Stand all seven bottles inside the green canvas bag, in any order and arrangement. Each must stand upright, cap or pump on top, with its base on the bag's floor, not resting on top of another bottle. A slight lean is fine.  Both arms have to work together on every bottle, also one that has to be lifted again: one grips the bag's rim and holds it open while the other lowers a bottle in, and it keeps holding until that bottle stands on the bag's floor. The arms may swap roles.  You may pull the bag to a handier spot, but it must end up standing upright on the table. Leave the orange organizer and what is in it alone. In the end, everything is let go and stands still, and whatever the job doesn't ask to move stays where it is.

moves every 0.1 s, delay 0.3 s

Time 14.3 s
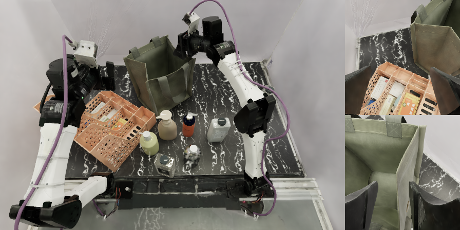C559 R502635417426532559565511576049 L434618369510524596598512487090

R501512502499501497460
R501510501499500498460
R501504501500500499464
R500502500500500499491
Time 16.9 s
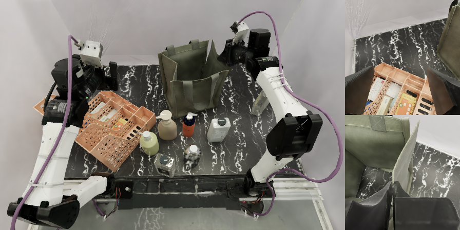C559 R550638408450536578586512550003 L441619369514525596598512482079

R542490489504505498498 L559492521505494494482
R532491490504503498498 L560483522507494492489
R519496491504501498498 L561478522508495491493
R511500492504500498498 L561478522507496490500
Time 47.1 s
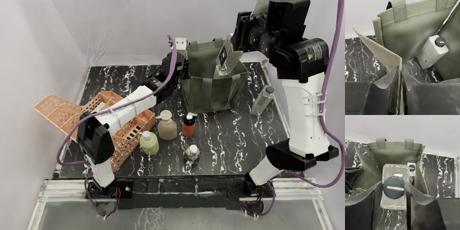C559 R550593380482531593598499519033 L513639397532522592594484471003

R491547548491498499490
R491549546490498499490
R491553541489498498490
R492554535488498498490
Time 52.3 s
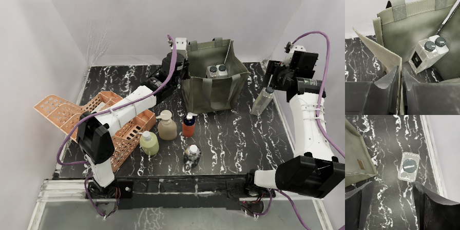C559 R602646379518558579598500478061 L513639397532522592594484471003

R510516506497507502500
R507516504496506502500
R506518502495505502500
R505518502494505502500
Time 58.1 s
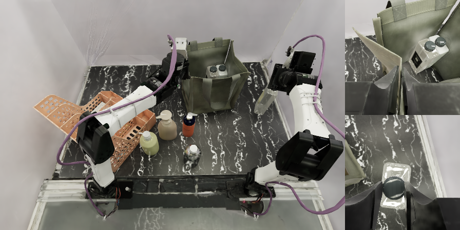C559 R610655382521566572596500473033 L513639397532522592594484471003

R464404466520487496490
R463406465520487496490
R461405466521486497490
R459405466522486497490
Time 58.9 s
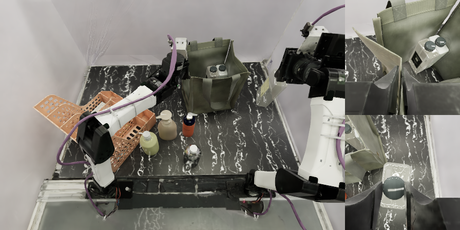C559 R592614362507553585600500492033 L513639397532522592594484471003

R442433494521485503490
R440444503520487505490
R448456509518490506490
R457459512518494507490
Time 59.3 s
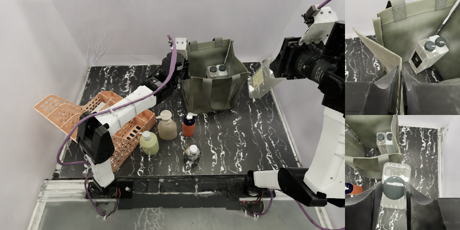C559 R574595353489541591599499512033 L513639397532522592594484471003

R472457513519498508490
R482453513521501508490
R491450512522503510490
R496450511521503510490
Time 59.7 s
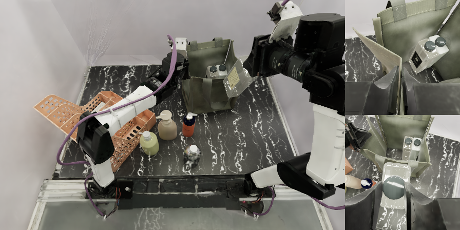C559 R556594354473542587595499531033 L513639397532522592594484471003

R499452510520504510490
R500454509519503510490
R499453508519503510490
R499453507519503510490
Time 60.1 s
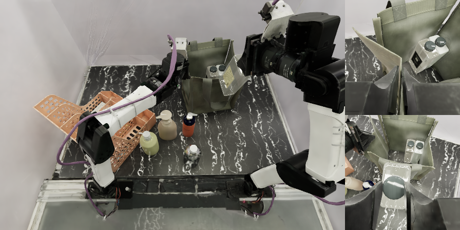C559 R552594355472541587595497532033 L513639397532522592594484471003

R498454506519502510490
R499457506518502509490
R498463506516501508490
R498469503513500506490
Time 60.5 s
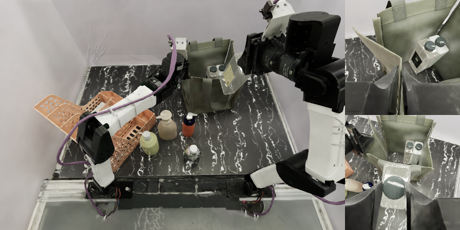C559 R552593356473539588595498530033 L513639397532522592594484471003

R498474501511499505490
R499480500508499503490
R499486500506499502490
R498493501503499501490
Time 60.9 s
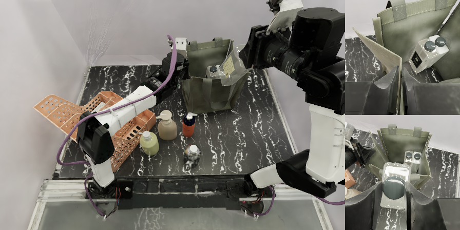C559 R552587357473530591596499528033 L513639397532522592594484471003

R498498502
R498501503
R498502503
R498502503
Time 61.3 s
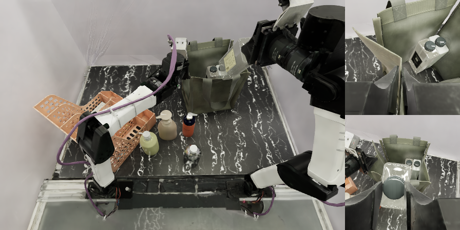C559 R552582357472523593596500529033 L513639397532522592594484471003

R492505515
R487508527
R479514545499500499490
R472520559497500499490
R471531566494501498490
R473537565492501497490
R480540558492501497490
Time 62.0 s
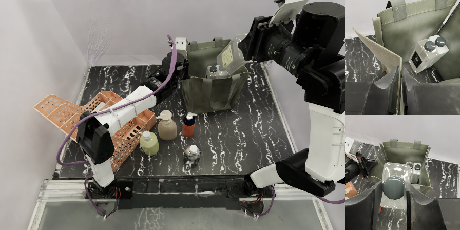C559 R550582362472522593596501529033 L513639397532522592594484471003

R486537550492501498490
R488536546494501499490
R489538546493500499490
R490543545492500499490
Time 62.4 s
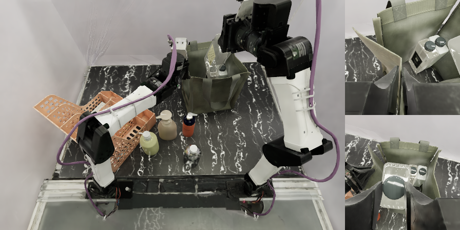C559 R540596382473533590596499529033 L513639397532522592594484471003

R490548545491500499490
R491553540489500498490
R492555535487500498490
R494556528486501497490
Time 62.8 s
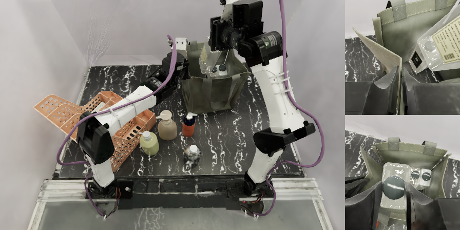C559 R536609396474540588596499529033 L513639397532522592594484471003

R496558523485501497490
R500562514485501497490
R502564509486501497490
R505561505489501498490
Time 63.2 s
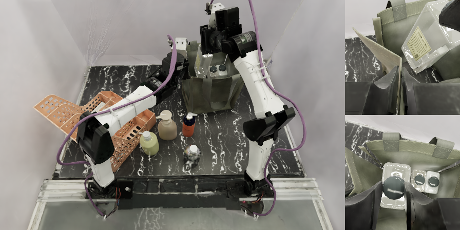C559 R532627409475551583596499529033 L513639397532522592594484471003

R508559503492501499490
R513544502495501500490
R518524502
R520502502502501502490
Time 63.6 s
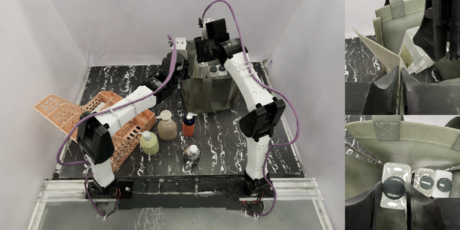C559 R530647414477561576596499530033 L513639397532522592594484471003

R519497503504501502490
R515502500503500501490
R511506499
R507508499503499500490
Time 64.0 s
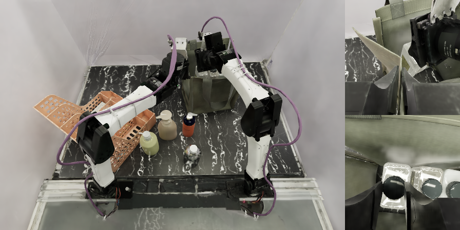C559 R533662417478565572596500529033 L513639397532522592594484471003

R506508499503499500490
R506508496
R507508494
R508509490496500498514
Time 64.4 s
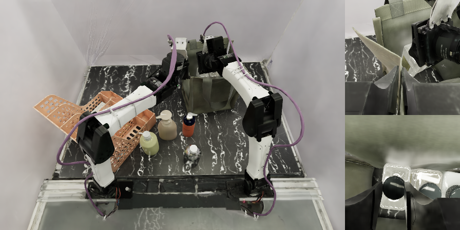C559 R534666419478563574596501528033 L513639397532522592594484471003

R509509488495500498513
R509509488495500498513
R511518482491500497500
R512530478486500495500
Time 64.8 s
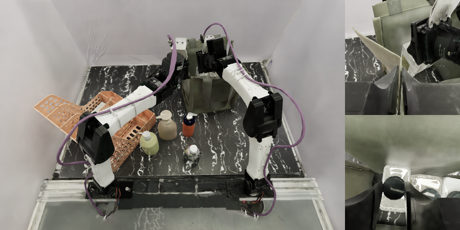C559 R533665421477558578596501528039 L513639397532522592594484471003

R510538479484500494500
R508536481485500494500
R506521482486499495500 L507501502500500503498
R505506483487499496500 L514501503499500506498
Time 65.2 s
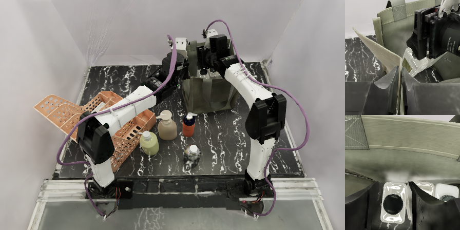C559 R534659422476551582596501528045 L513639397532522592594484471003

R506485483491500497500 L519501505499500508498
R506467484495500499500 L521502506498500510498
R511459472498501499500 L513502505499499507528
R516454459498502499500 L507503504500499505528
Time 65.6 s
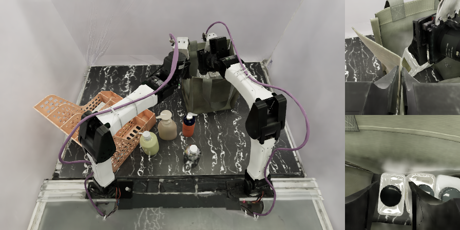C559 R536661419477558578596500528045 L515639397532524592595486470003

R521447443499505500500 L501488503501499502524
R524443434500507500500 L502470502
R525453428498509500514 L500449500508500498500
R524465428496510499514 L498427499515500494500
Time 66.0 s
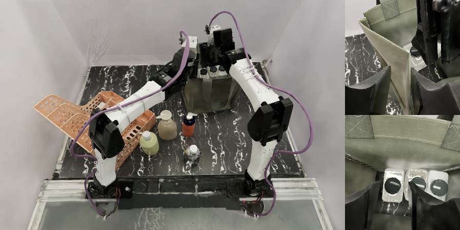C559 R537648415477556580596500528045 L518640398530530591596492472029

R516485427492505498524 L481415489521498491510
R506498426490499497515 L465404481525495489510
R492509436489490497511 L444406474524494488516
R482513448489484496500 L430407473524492488510
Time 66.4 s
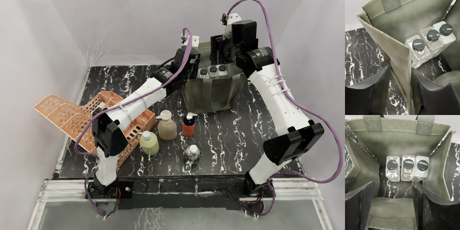C559 R545626396480547586597500523061 L518641397528537588596497471031

R473517461490479495500 L425416478522493487516
R467521468489475494500 L421429486519493489510
R465523470490472494500 L422441490515494490507
R465520471491471494500 L427450488513497492500
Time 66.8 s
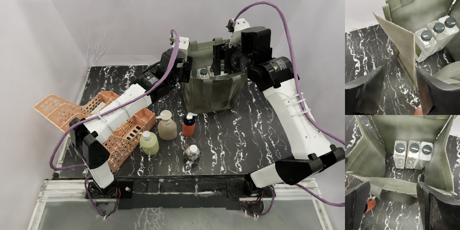C559 R543621379473548584595500531073 L504633386526534590596500472049

R465519472492471494500 L435456486511499494500
R464519472492470494500 L439460485510501495500
R464520474492470494500 L453460489511502495500
R464521476492470494500 L463462492511503496500
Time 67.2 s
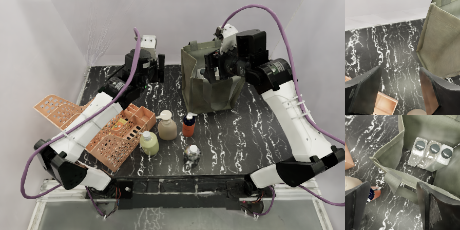C559 R534623372456551574585497553073 L478628381518533593598498482057

R464520477493470495500 L477462495513504497500
R464519476493470495500 L485462498514504497500
R465518475494469496500 L493461500515504497500
R466518475494469496500 L497458503517503497500
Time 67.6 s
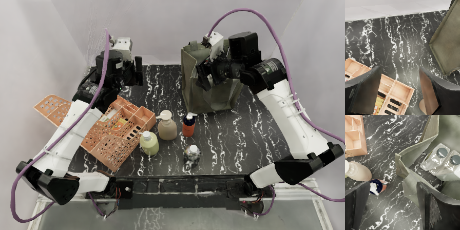C559 R525626367440554559568496573073 L461628377516538591599495484057

R468521475494469495500 L499455504518502497500
R469522475494469495500 L499454505519501497500
R469524474493469495500 L498454506519501497500
R470525473493469495500 L498453506519501497500
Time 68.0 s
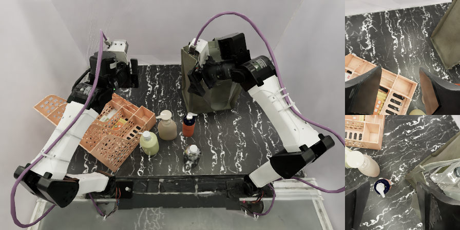C559 R515629363428557541546494589073 L458630375518541589598495482057

R471525472493469495500 L499455507518500496500
R472526471493469495500 L501460509517500496500
R473526471493469495500 L503467511514500496500
R474526470492469495500 L503473511511500496500
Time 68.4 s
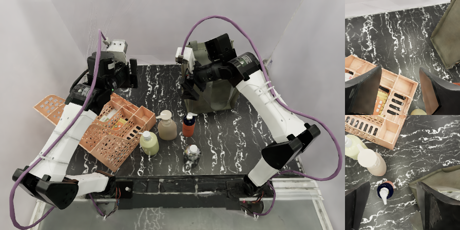C559 R506635360422559520520493598073 L458628374519539590598496481057

R476526470492469495500 L503479509509500497500
R478526469492470494500 L502483507507500497500
R484524469491474494500 L502486506505500498500
R489521470491478494500 L502491504503500498500
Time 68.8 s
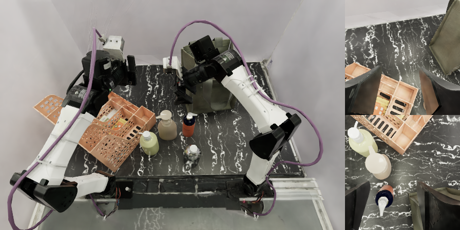C559 R497640357421562500493491599073 L458622375520532593598496480057

R496515472490485495500 L501495502
R501510475490491496500
R503507477490494496500 L501505501
R503506479490496497500 L501505500
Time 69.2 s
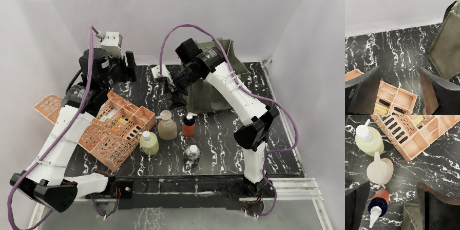C559 R491645355425564485473491596073 L458618376520526594598496480057

R503506480490496497500 L501504500
R502506480490497497500 L500503499
R502506482490497497500 L500502499
R502506486492498497500 L500502499
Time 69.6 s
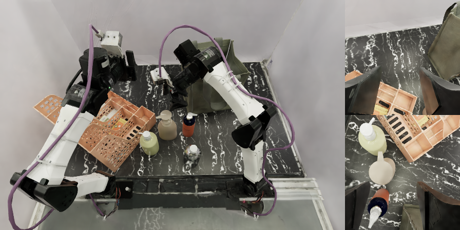C559 R490646353427565481467491594073 L458618377520525595598495480057

R503505491494499497500 L500502499
R504504496496500497500 L500502499
R503501498 L500502499
L500502499
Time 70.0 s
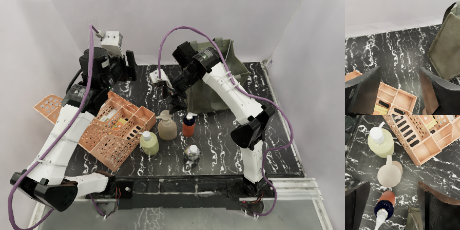C559 R490647349428564474464497593073 L458618377521525595598495480057

L500502499
hold
R500499502
R500499502
